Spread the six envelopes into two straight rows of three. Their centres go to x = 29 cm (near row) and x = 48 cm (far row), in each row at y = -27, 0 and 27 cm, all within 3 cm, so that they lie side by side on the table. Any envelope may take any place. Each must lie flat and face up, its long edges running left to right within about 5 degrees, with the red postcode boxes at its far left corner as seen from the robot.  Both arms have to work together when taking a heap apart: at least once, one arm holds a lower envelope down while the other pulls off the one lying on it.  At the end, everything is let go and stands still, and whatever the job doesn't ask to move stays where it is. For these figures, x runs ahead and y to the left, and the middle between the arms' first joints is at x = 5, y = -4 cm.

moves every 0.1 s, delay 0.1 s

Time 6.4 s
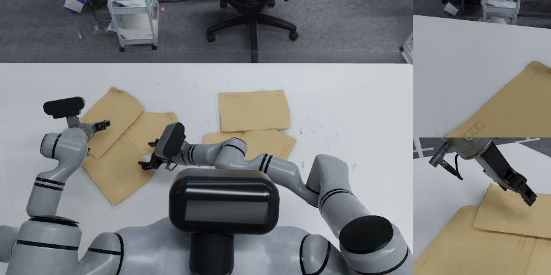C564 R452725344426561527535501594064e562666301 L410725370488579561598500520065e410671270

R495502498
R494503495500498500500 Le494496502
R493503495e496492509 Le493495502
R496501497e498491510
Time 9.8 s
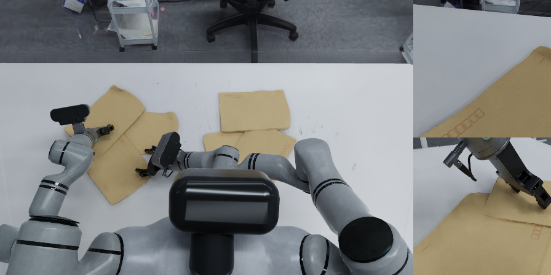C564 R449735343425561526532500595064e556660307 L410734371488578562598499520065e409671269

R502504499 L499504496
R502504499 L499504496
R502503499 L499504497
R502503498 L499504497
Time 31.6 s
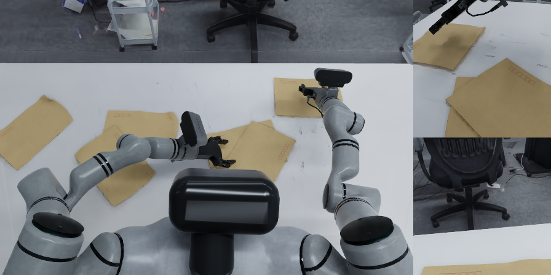C564 R590727409505564577600500493064e574670294 L517727348575561523530500404066e417666292

R492500491500496500500 L489500511500494500500
R484500481500493500500 L478501522500488500500
R487503484500495501500 L482502517501491501500
R485503481500494501500 L485506512501493501500
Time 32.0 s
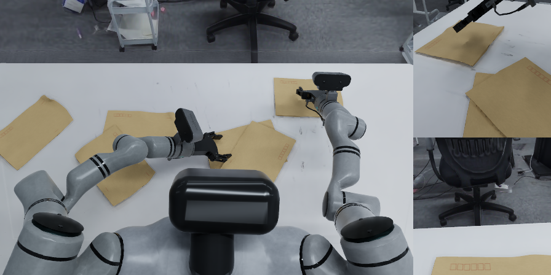C564 R586727405500564577600500499064e574673289 L511727353572561532540500408066e416667290

R479500476501492500500 L484508515500492500500
R477503472500491501500e511510471 L481511517500490501500
R477504472500491501500e515507471 L490509510500494500500
R482501471501491500500 L498508501
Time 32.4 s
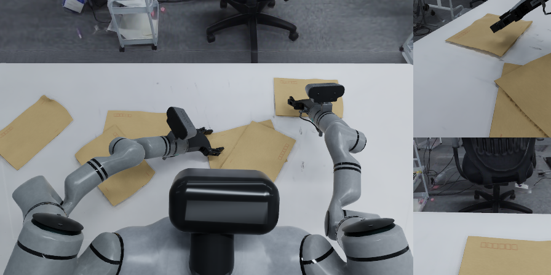C564 R576727395490563577599500512064e576676279 L506730359568561539550500413066e415668289

R481501472501491500500 L500508499
R479502472500491501500 L500509498
R477501472500490501500e514500475 L500509498
R478501473500491501500e517498476 L500508498
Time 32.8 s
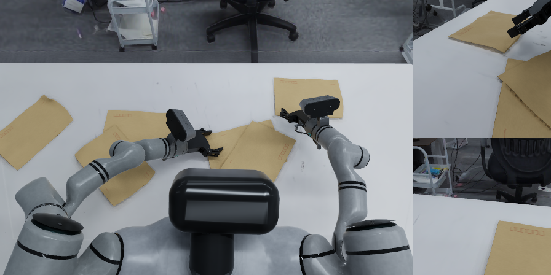C564 R567727384479562576596501527064e579678269 L506733359569561539550500413066e416668288

R482500473501491500500 L500506498
R480500472501491500500 L500505499
R480501473501491500500 L500505498
R479501472501491500500e512495480 L500505498
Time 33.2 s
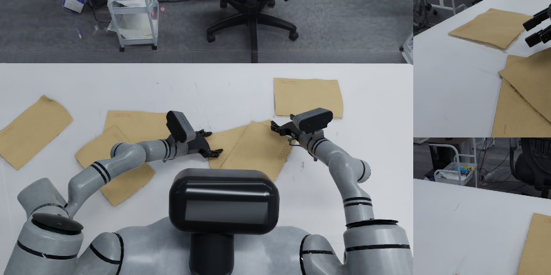C564 R559727375470561574593500538064e583677261 L506735359569561539550500413066e417669288

R479500471500491501500e514493481 L500504498
R481500473500491501500 L500504499
R481503475501491501500 L499504498
R481506476501492501500 L499504498
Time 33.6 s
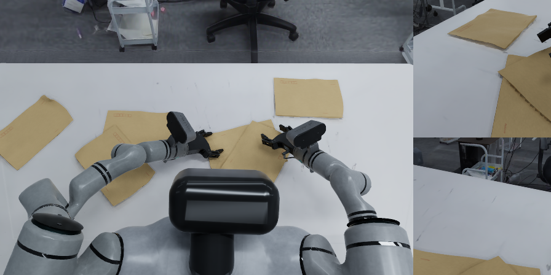C564 R550727364460559570587500550064e586675254 L506735360569561540550500413066e418669288

R485506480500494501500 L499504497
R488505484500495500500 L498504497
R492503490500496500500 L498504497
R496506495 L498504497
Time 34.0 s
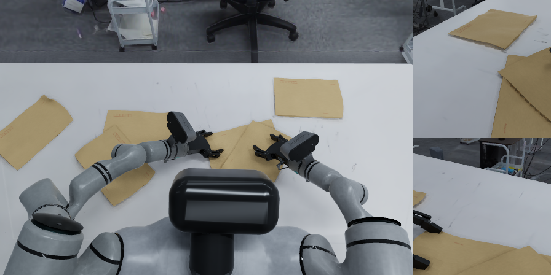C564 R543729356453559566581500558064e587675250 L507735360569560540550500413066e418669288

R499510498 L498504498
R499508499 L499503498
R499506500 L499503498
R499507500 L498503498
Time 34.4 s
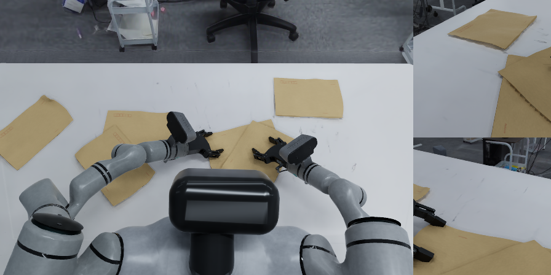C564 R543731356453559566581500558064e587675250 L507735360569560540550500413066e418669288

R499507500 L498503498
R498506500 L499503498
R498506500 L499503498
R498505500e504498502 L498503498
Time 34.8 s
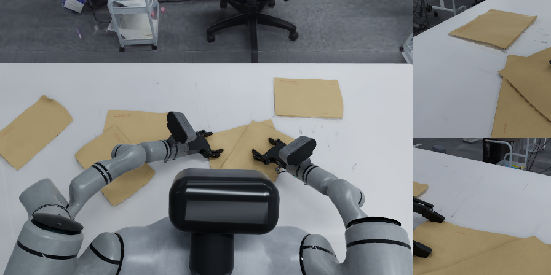C564 R544734356453559566581500558064e587675250 L507735360569560540550500414066e418669288

R499505500e505498502 L498503498
R501505498 L499503498
R501504498 L499503498
R501504497 L498503498
